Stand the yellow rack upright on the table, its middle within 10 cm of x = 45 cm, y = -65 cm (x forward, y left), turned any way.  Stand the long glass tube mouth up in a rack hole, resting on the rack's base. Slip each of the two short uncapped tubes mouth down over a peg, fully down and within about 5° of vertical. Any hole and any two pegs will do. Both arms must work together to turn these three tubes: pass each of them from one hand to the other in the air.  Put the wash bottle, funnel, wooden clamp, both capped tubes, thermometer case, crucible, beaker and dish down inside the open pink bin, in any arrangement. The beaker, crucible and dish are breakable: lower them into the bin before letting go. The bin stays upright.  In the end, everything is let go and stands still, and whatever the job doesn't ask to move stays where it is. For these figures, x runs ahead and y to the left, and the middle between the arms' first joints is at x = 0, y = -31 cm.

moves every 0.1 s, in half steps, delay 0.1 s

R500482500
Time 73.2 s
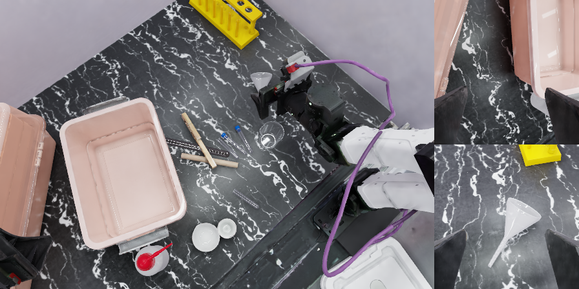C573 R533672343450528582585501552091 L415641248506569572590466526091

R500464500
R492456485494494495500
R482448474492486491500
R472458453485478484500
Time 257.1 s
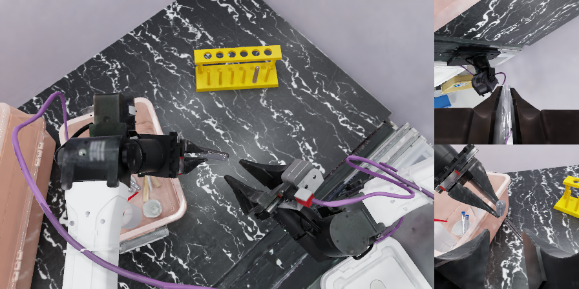C573 R508632279431495572571514569038 L493643288552581525505468595010

R487482500498500506500 L500510506496496489491
R490484502498500506500 L499512507497498492491
R492482501496500507500 L499512507497498492491
R493482502496500507500 L498512506497498492491
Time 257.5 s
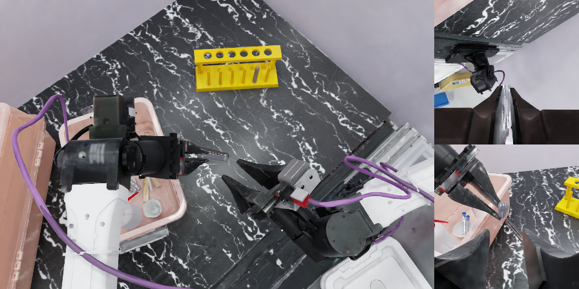C573 R507632279431495572571514569038 L494643287554581525504468595010

R493482502498500506500 L498514506497498495491
R493484502 L498516506495498496491
R496488502 L499514504
R497494500 L500512503
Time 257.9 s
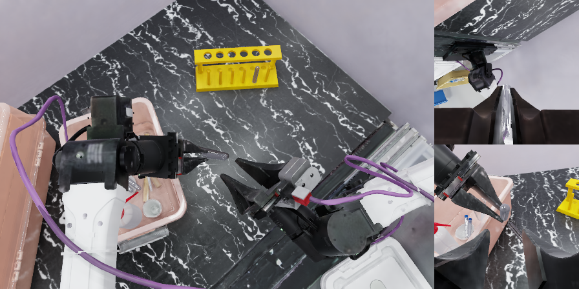C573 R506630279431494572571516569038 L493643288555579526502468595010

L500514503
L500514503
L499514502
L499510502
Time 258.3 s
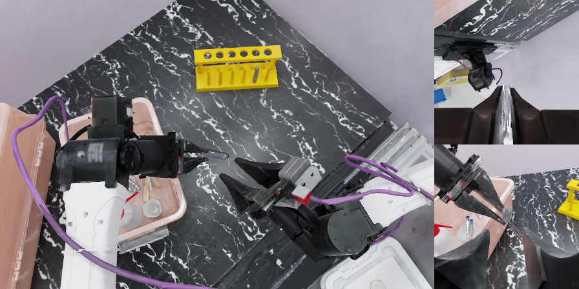C573 R506630279431494572570517569038 L494644288556579525502469595010

hold
hold
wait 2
R490504512
R482508521
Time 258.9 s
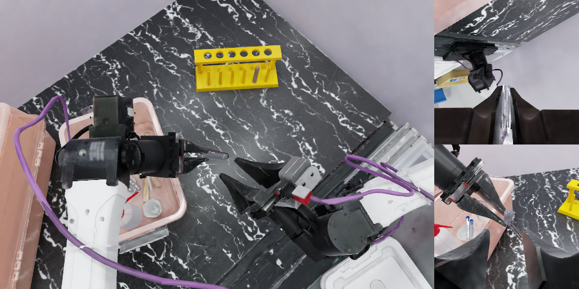C573 R506630279431494572570517569038 L494644288556579525502469595010

R478510526
R483510514
R482506506
R483504504
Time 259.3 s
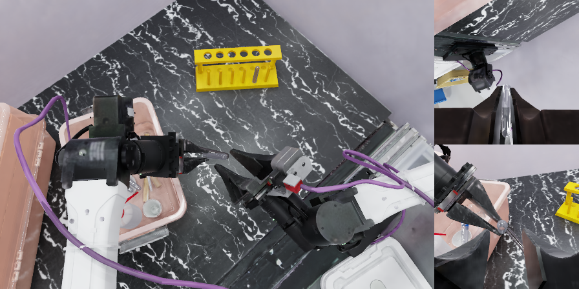C573 R504631284432493573572517568038 L494644288556579525502469595010

R482502508
R484504510
R485504508
R485504508
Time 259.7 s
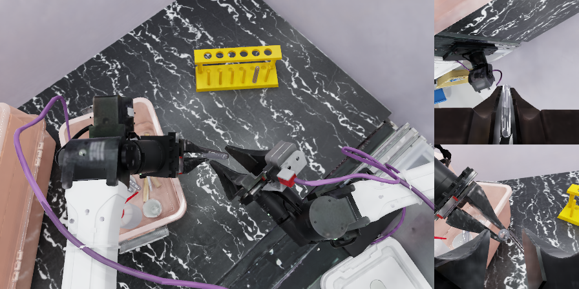C573 R502630286432493573571517568038 L494644288556579525502469595010

R488506505
R490506502
R494506498
R497504497
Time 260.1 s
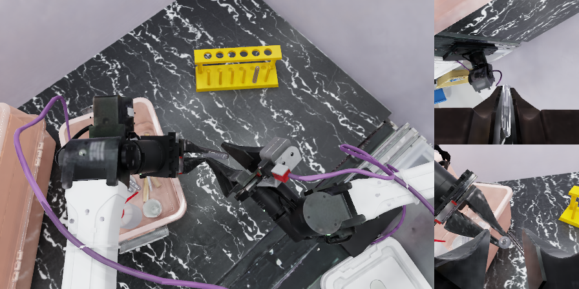C573 R500630287431493573571517569038 L494644288556579525502469595010

hold
hold
hold
hold
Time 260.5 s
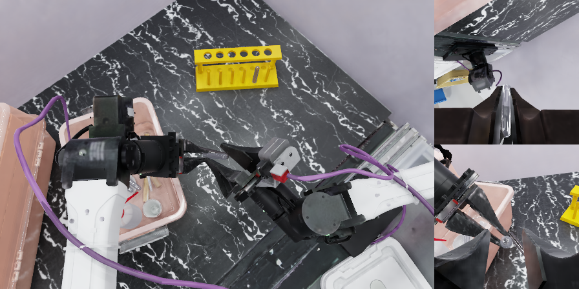C573 R500631287431494572570517569038 L494644288556579525502469595010

hold
hold
hold
hold
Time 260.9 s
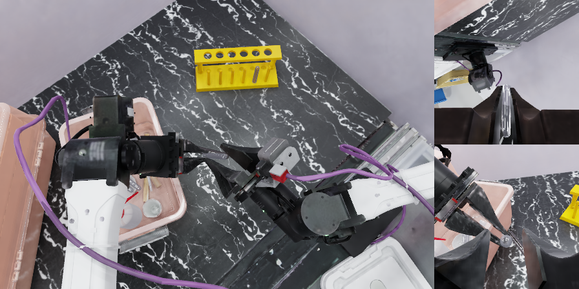C573 R500631286431494572571517569038 L494644288556579525502469595010

R500500500500500500462
R500500500500500500462
R500500500500500500476
R502500501500500500491
